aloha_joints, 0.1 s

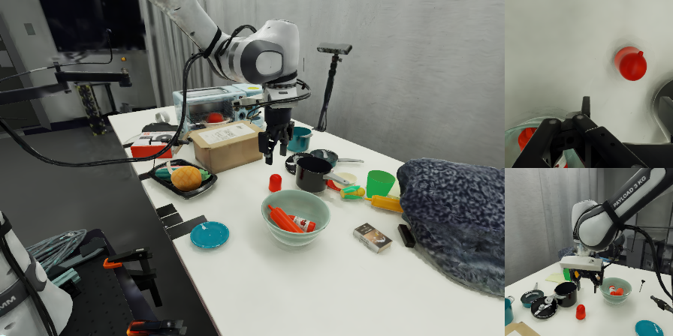R joints 26 23 -20 -110 8 132 76, 617 77 138, 0 -2 -100, 96 28 0, 69. Camera 212 -412 470, 47 72 -50, 84 -55 0
[0.455, 0.394, -0.349, -1.926, 0.133, 2.298, 1.327, 0.78]

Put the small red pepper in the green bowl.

[0.433, 0.472, -0.316, -1.850, 0.172, 2.296, 1.277, 0.78]
